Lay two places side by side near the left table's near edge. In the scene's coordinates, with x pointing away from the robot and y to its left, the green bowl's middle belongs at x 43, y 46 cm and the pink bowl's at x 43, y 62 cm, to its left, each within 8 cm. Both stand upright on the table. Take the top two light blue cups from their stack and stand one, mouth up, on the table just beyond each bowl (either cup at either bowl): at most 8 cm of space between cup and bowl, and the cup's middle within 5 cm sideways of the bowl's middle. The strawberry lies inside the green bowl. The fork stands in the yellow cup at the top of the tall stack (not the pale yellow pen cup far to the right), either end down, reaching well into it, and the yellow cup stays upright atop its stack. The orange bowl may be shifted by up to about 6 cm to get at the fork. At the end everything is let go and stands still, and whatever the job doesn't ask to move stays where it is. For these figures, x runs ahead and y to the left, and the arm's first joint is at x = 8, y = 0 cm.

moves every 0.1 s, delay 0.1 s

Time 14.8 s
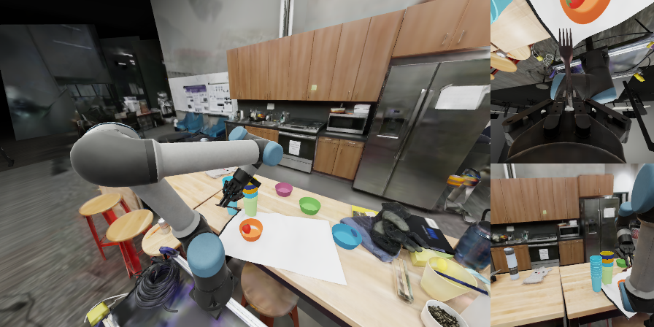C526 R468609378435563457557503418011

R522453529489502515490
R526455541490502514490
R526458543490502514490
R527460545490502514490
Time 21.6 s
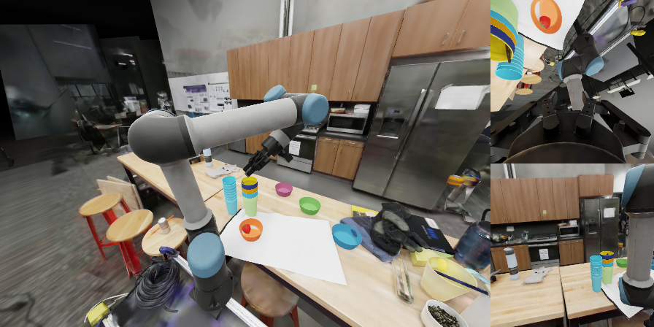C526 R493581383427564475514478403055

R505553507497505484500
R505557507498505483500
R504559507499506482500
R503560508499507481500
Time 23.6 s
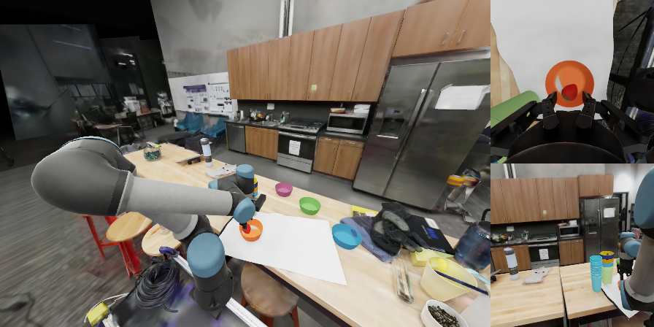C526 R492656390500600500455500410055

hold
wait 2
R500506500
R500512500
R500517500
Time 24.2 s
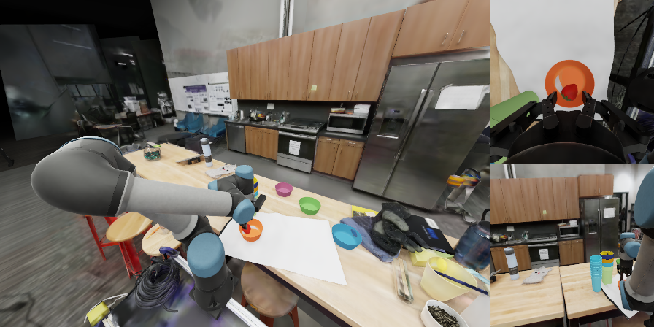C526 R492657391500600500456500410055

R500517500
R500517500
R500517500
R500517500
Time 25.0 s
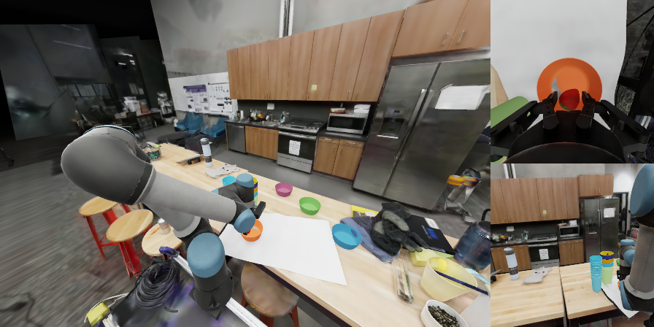C526 R492667391500600500456500410041

R500500500500500500460
R500500500500500500461
R500500500500500500461
R500500500500500500461
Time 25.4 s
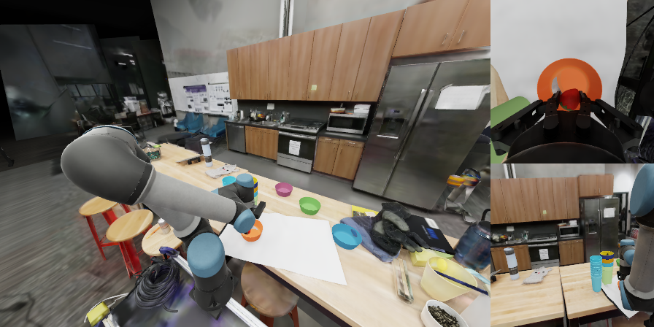C526 R492667391500600500456500410039

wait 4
R500483500
R500467500
R506455502500496500490
R511458504500492500490
R518467507500485500490
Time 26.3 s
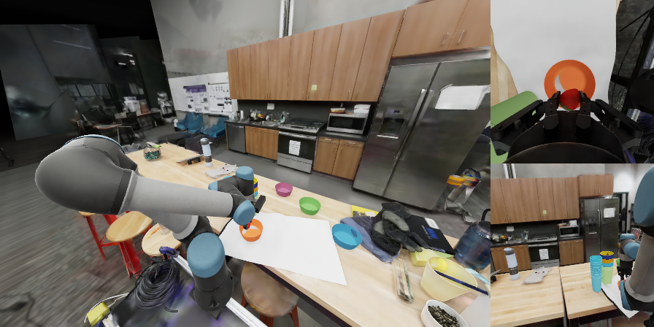C526 R493654391499600500460499409039

R521475509500482499490
R523482509500480499490
R522483509500482499490
R514489505500489500490
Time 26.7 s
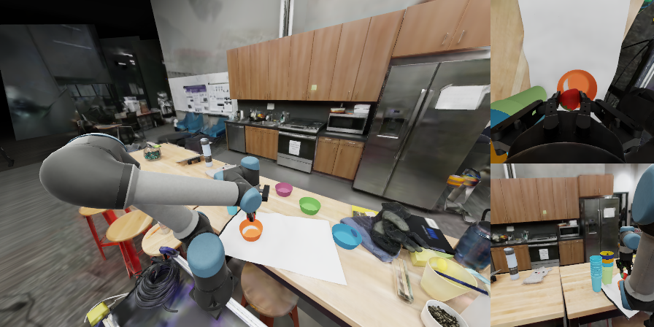C526 R499648394500600500479500402039

R507494503500496500490
R502498500
R502498501
R502498500
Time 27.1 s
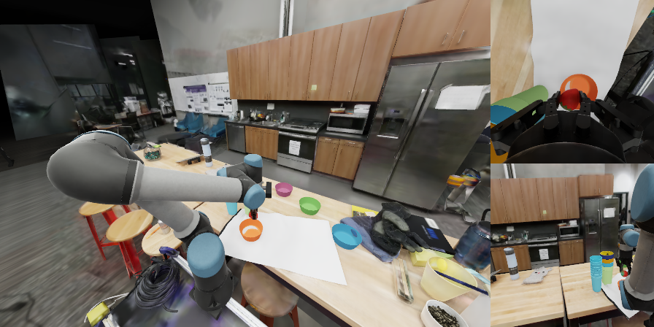C526 R501646395500600499485499401039

R502498501
R502498500
hold
hold
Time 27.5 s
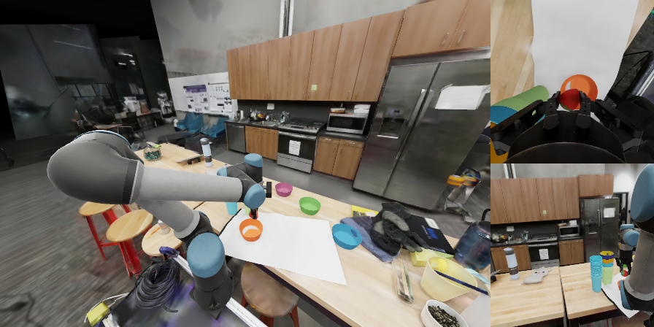C526 R502646395500600499485499401039

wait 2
R505498503500498500490
R519492510500494500490
R541486520500487500490
R563482530500482500490
R582484537500477500490
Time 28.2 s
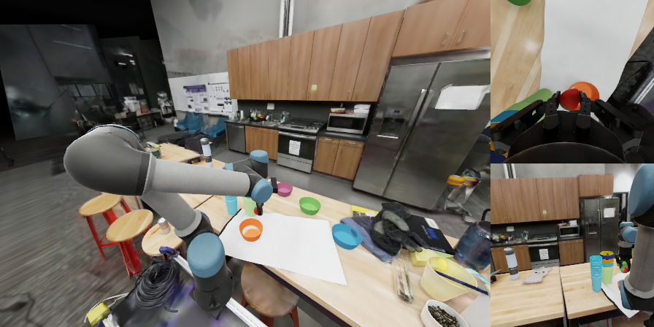C526 R511642399500600500495500400039

R596489542500474500490
R605499544500471500490
R608510544500471500490
R604521541500472500490
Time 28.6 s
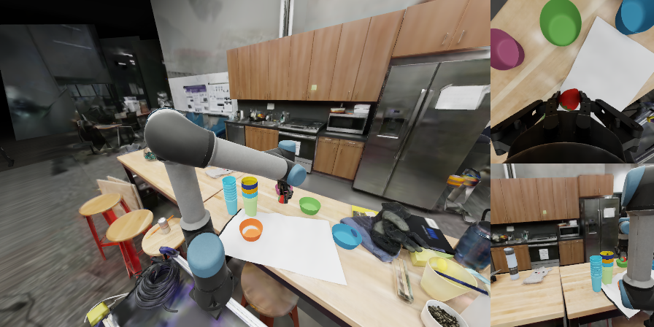C526 R550639416500600500532500405039

R595529535500474500490
R581532528500478500490
R562530521500483500490
R539521513500489501490
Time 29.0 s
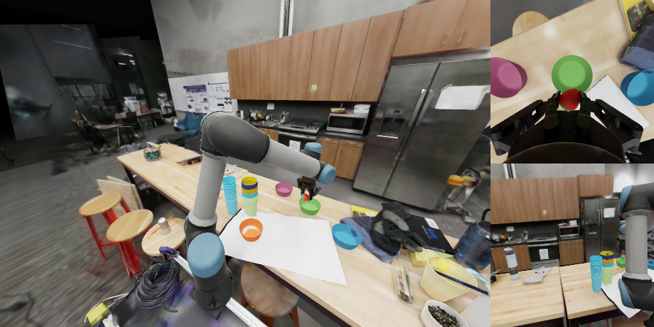C526 R581649427501600500557500418039

R517511505500495501490
R505503500
hold
hold
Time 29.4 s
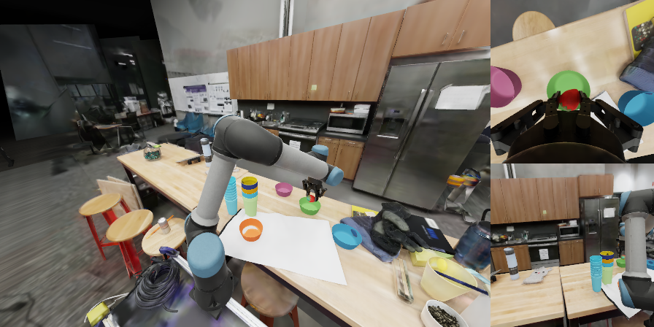C526 R585652429500600500561500421039

hold
R501505501
R502508502
R501513502
R500515501
R499518501
R499518501
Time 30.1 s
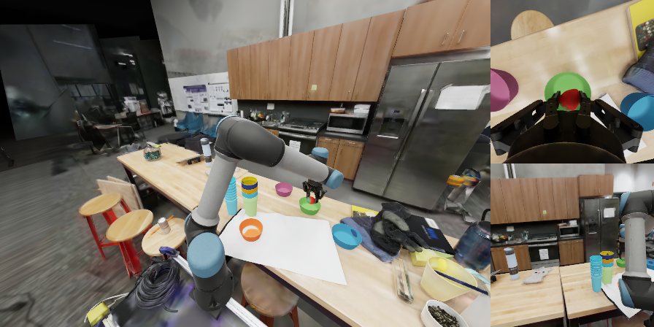C526 R586656429500600500561500421039

R499519501
R498519500
R498519500
R498519500
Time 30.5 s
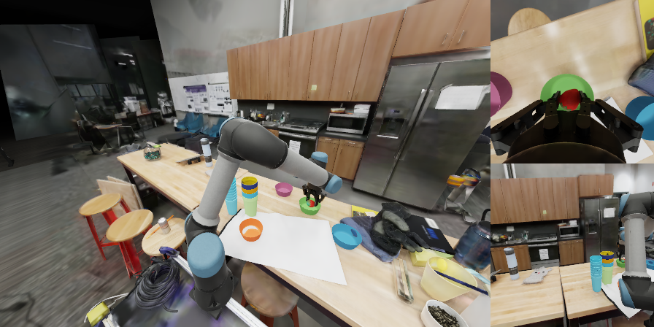C526 R586663429500600500561500421039

R498514500
R498509500500500500516
R498503500500500500516
R498503500500500500516
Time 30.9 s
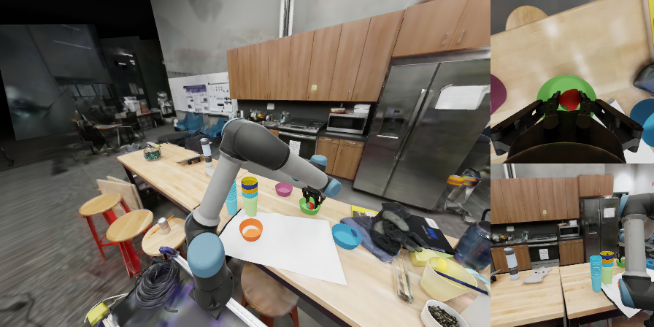C526 R586666429500600500561500421044

R498502500500500501511
R498502500
R498501500
hold
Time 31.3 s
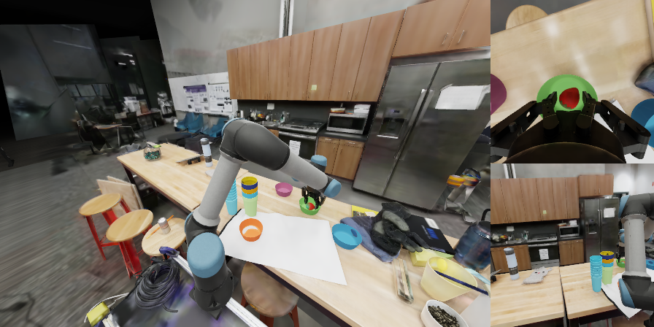C526 R586666429500600500561500421055

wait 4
R497483504498500498500
R493466508497500497500
R481455521492500493470
R471457531488500491470
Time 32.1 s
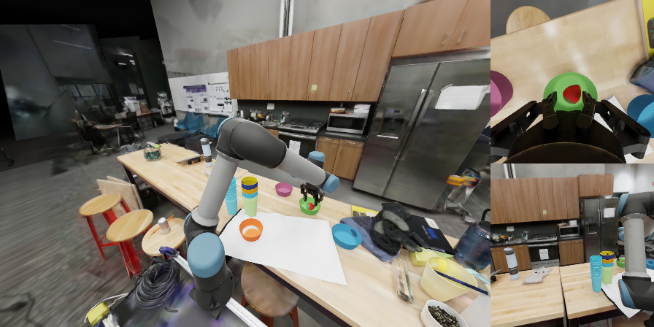C526 R583658431502600496561496421053

R466461537486499489472
R469462535487499489486
R482475522492500493500
R493487510497500496500
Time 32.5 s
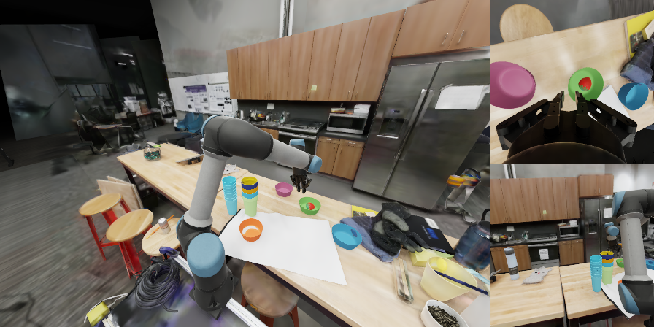C526 R572647442514597481560477423025

R501497500
R501498500
R501497500
R501498500
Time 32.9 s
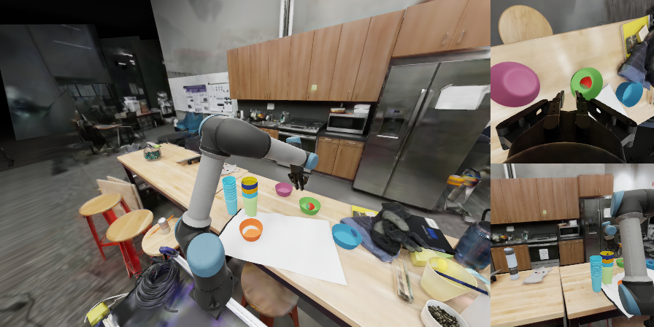C526 R571645444515597480559475424025

R501498500
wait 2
R501505499
R502511498
R502516497
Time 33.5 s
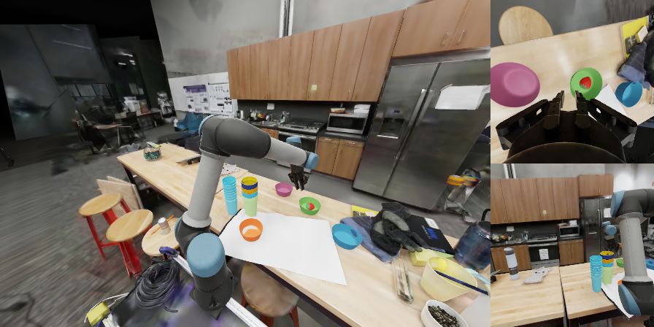C526 R572646443516597481559475423025

R502518496
R502519496
R502520496
R502519496
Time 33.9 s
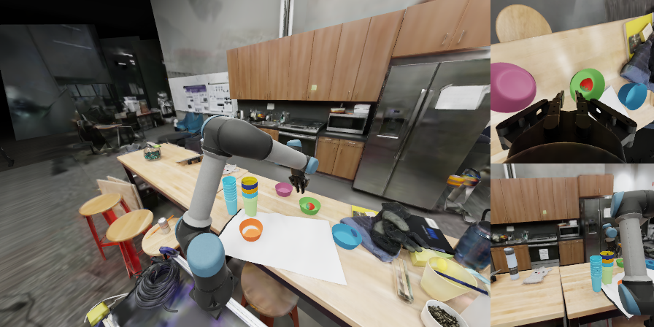C526 R573651442516597481559475423025

R501520496
R501520495
R501521495
R501520495
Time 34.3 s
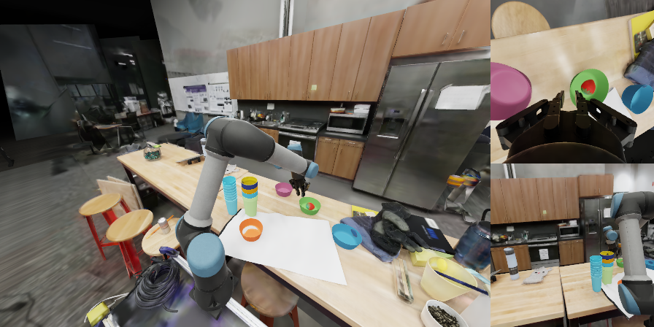C526 R574656441516597481559475423025

R501521496
R501521496
R501520495
R500514496499500501475
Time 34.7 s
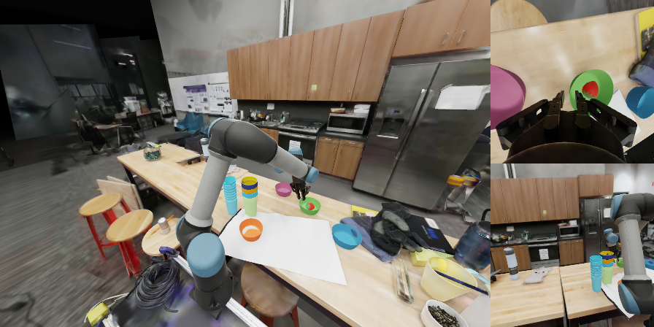C526 R575663440516597481559475423025

R499508498499500501475
R499505499499500501477
R499504499500500501492
R499504499
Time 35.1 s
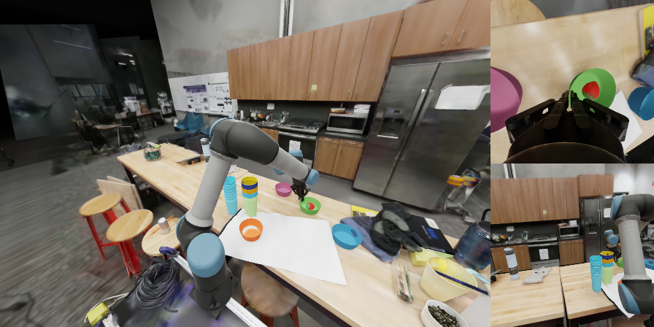C526 R575664440516597480559475424004

R499503500
R499503500
R499503499
R499504499
R499503500
R498503500
R497490500
R496476500
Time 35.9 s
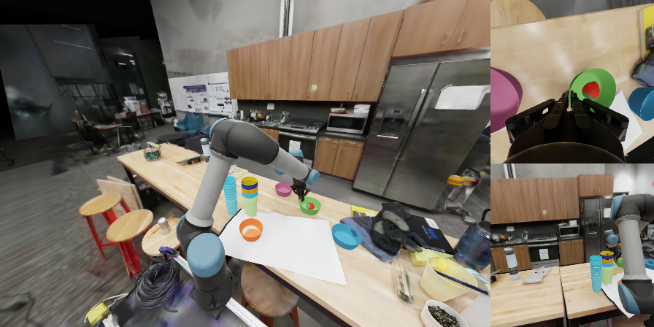C526 R575664440516597481559475423004

R483466502499497500496
R471465504500494500496
R459467506500492500496
R457469505500491500496
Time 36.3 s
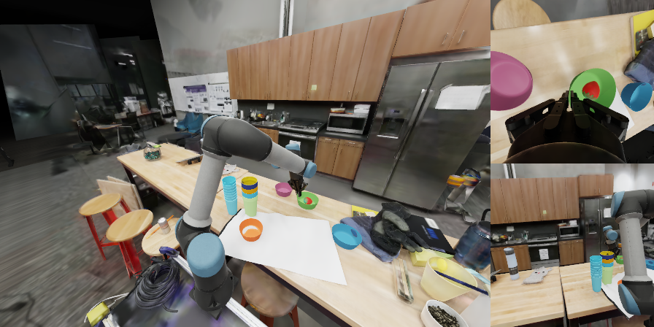C526 R567651440516597481563475427004

R459472505500492500496
R462474505500492500496
R477484503500496500496
R488494502
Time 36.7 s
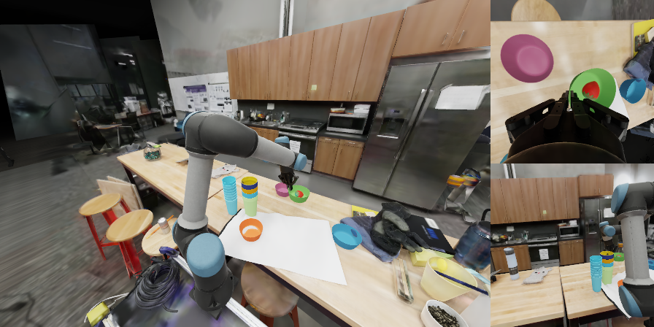C526 R555643442518597483569475432004

R498501500
R498501500
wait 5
R495501503500498500496
R482503515500495500496
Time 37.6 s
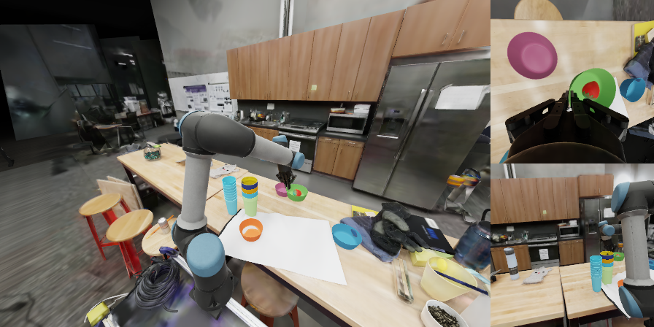C526 R553642442518597483570475433004

R461506531500490500496
R438509546500486500496
R417511555500481500496
R397514559500478500496
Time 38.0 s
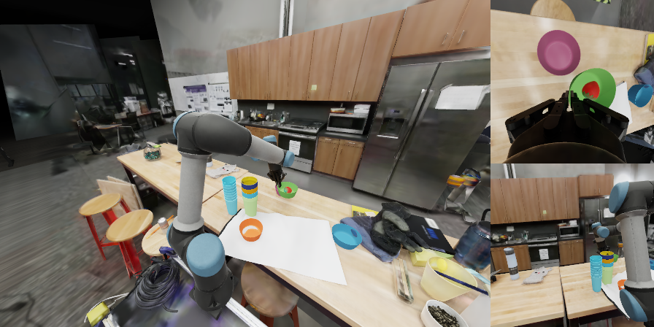C526 R538644454520597485578475443004

R378516558500474500496
R363518551500472500496
R352519539500471500496
R403513521500481500496
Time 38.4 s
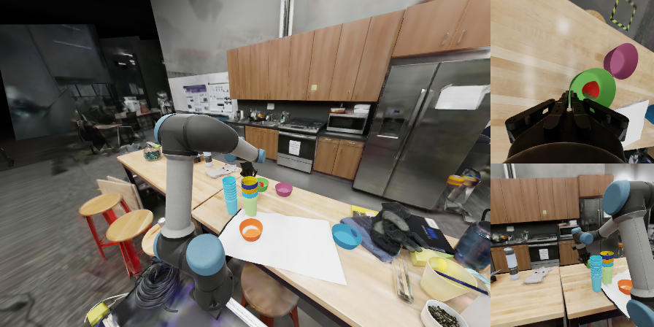C526 R487650475524597493593475475004

R400513511500481500496
R388514503500479500496
R399513502500481500496
R404512493500482500496
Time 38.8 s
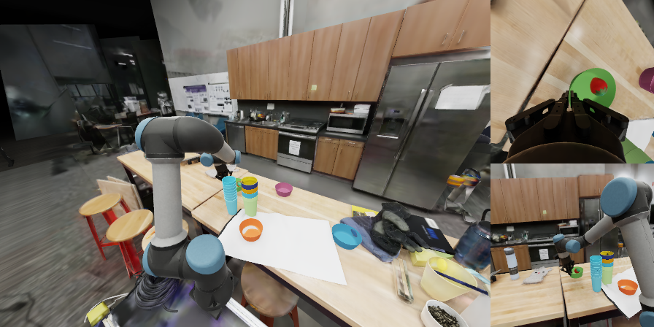C526 R453654478525597499597475496004

R401512484500481500496
R369516472500475500496
R388515467500478500496
R409512467500482500496
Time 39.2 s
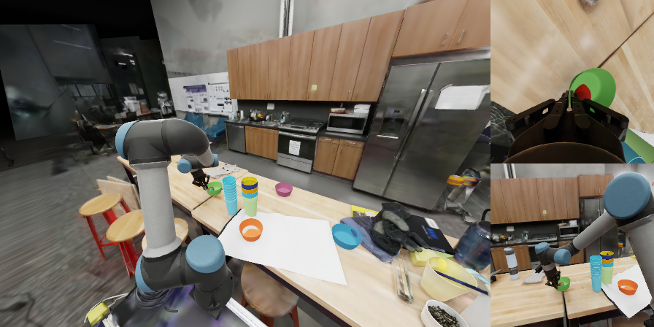C526 R415659471525597505595475520004

R433510472500486500496
R460506481500491500496
R483504492500496500496
R496501498
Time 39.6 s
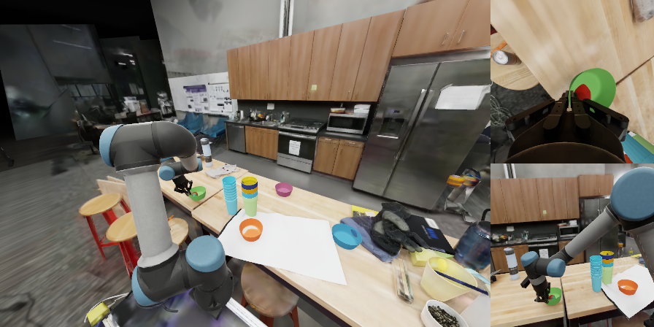C526 R393662462524597509590475536004

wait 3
R500505501
R500509501
R500509501500500500521
R500505500500500500521
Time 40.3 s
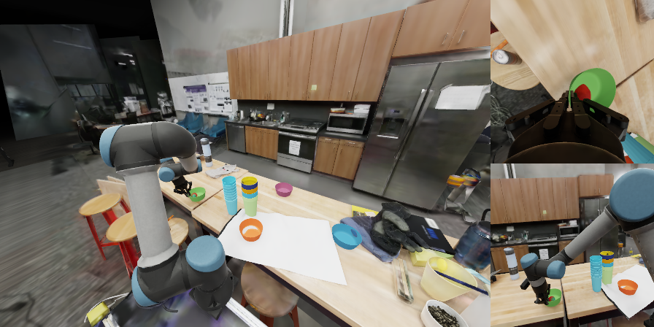C526 R392664462524597509590475535004

R498488499500500500521
R495474498500500500510
R504465500500502500500
R516467502501504500500
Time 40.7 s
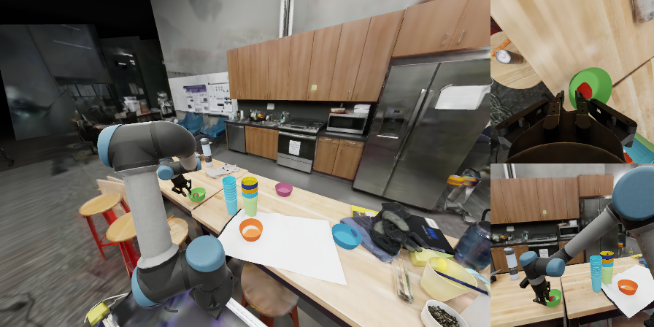C526 R392659461524597508590475535025

R516478503501504500500
R508489502
R500498501
R500499501
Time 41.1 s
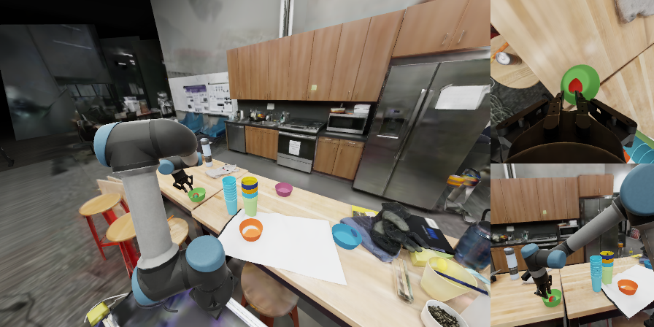C526 R396653462524597508591475532025

R500498501
R501498502
R500499501
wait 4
R506500505500501500500
R523500517500505500500
R548500533500511500500
R577502546500517500500
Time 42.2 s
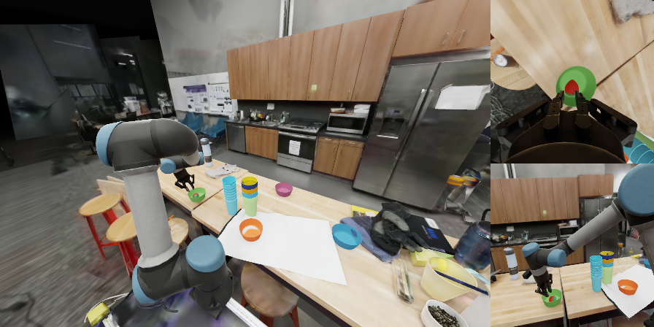C526 R403652467524597507593474527025

R603503553500522500500
R626505554500525500500
R645505548499528500500
R598505527499518501500
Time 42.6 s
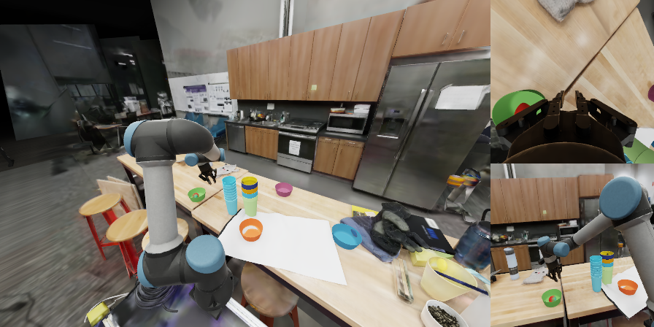C526 R445653486526597500597474498025

R606505518499519501500
R621506510500521500500
R609505508500519500500
R606505497500518500500
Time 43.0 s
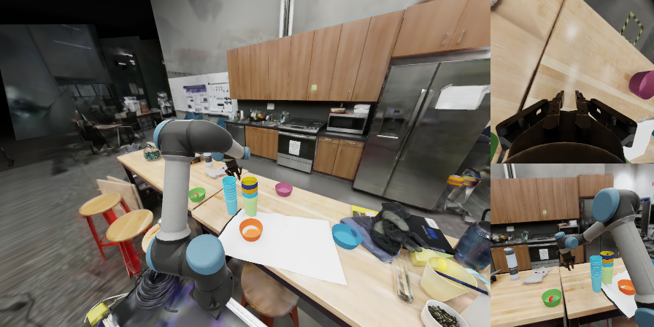C526 R481654491525597495594475477025

R611505488499519501500
R599505489499517500500
R586506483499515500500
R579506479500514500500
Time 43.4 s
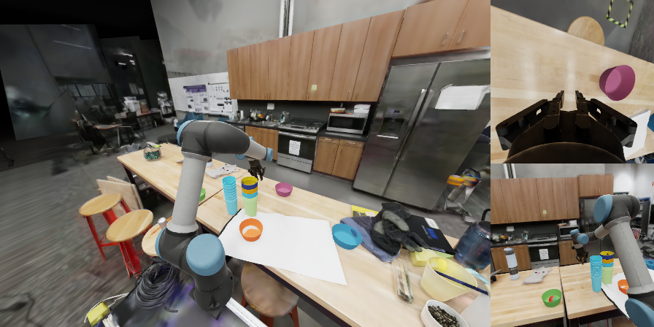C526 R515655488523597489587475458025

R593506473500516500500
R557505480500510501500
R524504491499505501500
R506503497
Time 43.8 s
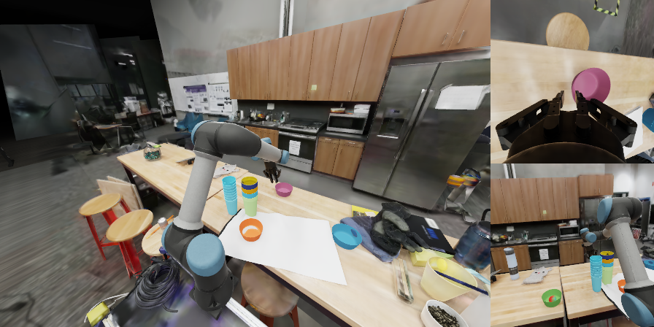C526 R542656480521597486580475445025

R500502500
R500502499
R499502500
R499503499
R499502499
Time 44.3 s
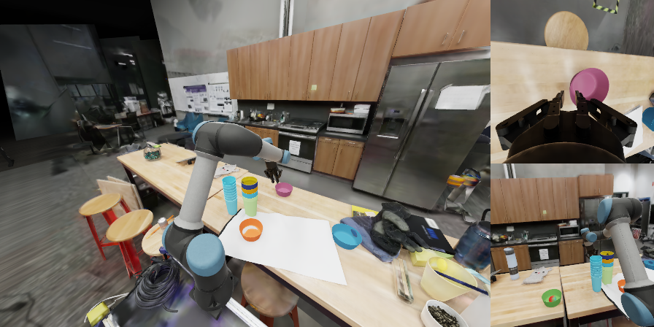C526 R542656481520597485579475445025

hold
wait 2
R501506499
R503512498
R504517498
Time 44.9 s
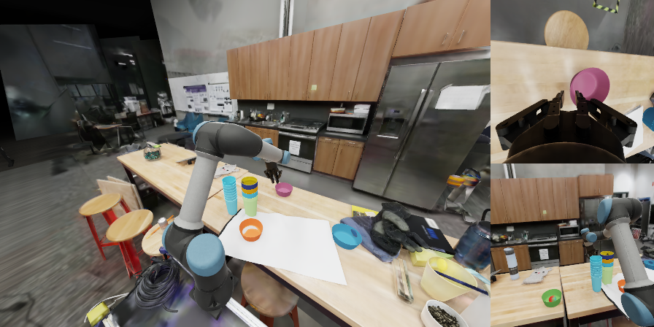C526 R542658480520597485579475445025

R504517497
R503517497
R503517497
R502511498500500500475
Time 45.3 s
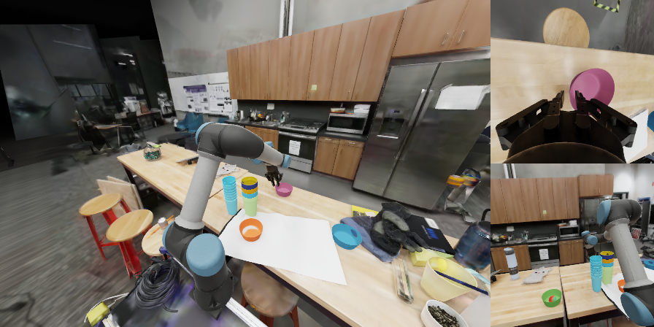C526 R543663480520597485579475445025

R502505498500500500475
R501501499500500500476
R500501499500500500491
hold
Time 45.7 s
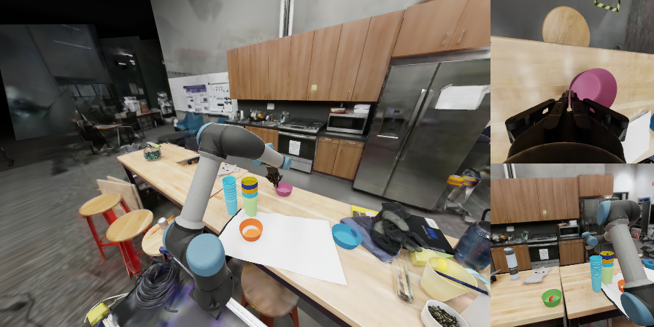C526 R543665479520597485580475445004

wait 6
R498482503
R495464506500499500496
R484452520501495500496
R474454533501492499496
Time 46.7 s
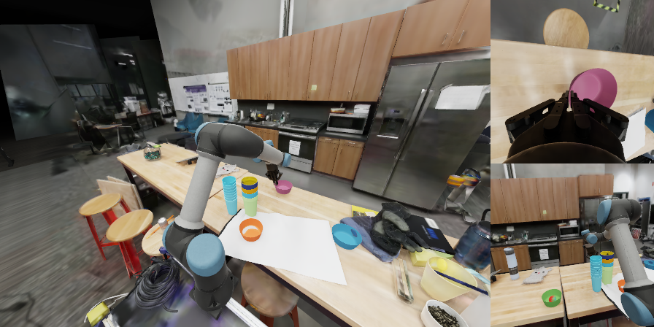C526 R542658480520597485580475445004

R468458540501491499496
R469461538500492499496
R481476523500495500496
R492489512
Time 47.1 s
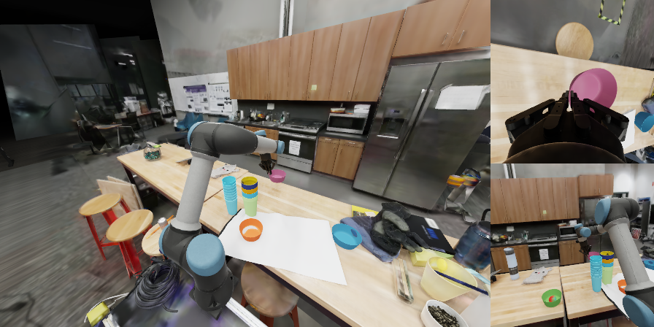C526 R531643494522597488585475454004

hold
hold
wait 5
R492501503500498500496
R471503512500495500496
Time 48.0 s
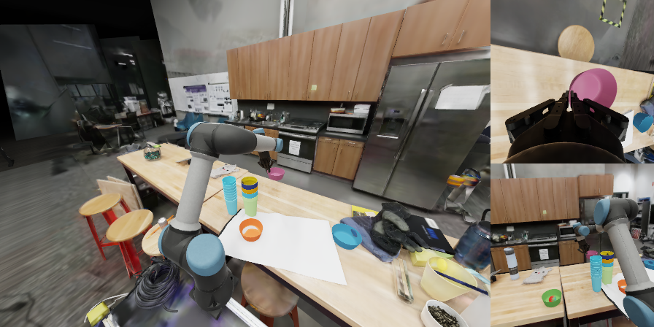C526 R531642494522597488585475455004

R440507524500490500496
R407511533500484500496
R378515536500479500496
R353518532500476500496
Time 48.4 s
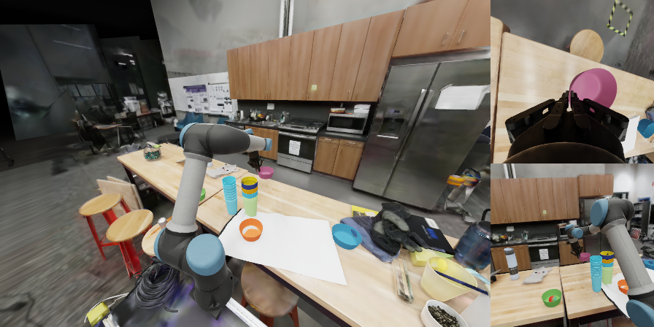C526 R502645505524597492592475470004

R399513518500484500496
R389514509500483500496
R369517500500479500496
R381515499500481500496
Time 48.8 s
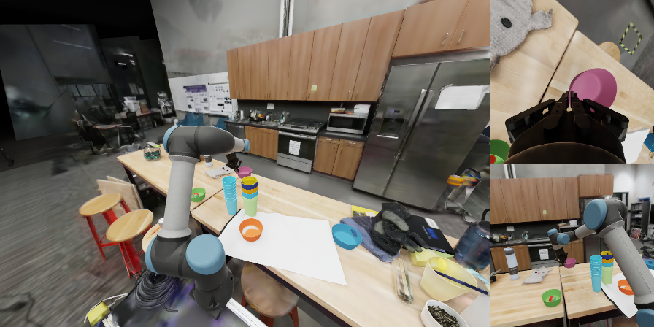C526 R457650511525597499597475494004

R381515489500481500496
R371516477499480500496
R384515478499482500496
R392515468499483500496
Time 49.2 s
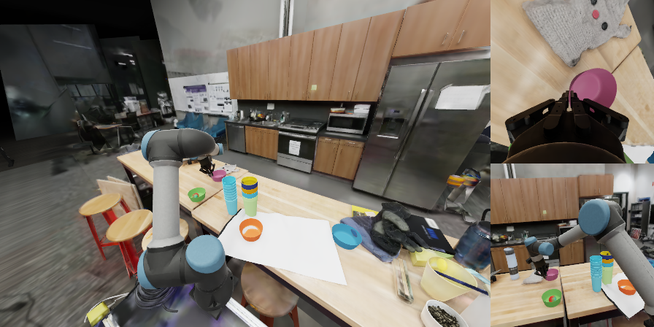C526 R411655505525597504595475519004

R392514460500482500496
R404513463500484500496
R420511462500486500496
R429511461500487500496
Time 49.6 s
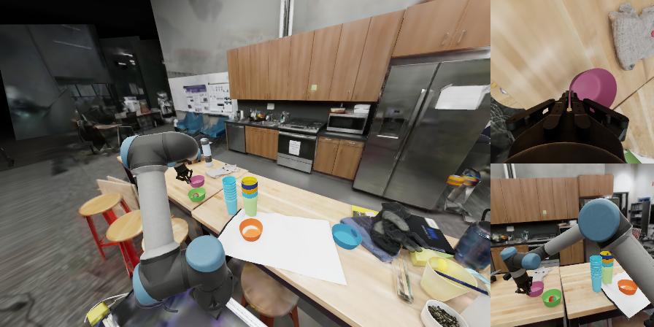C526 R383658495524597509591475534004

R418513453500485500496
R450509468500491500496
R479505484500496500496
R495503495
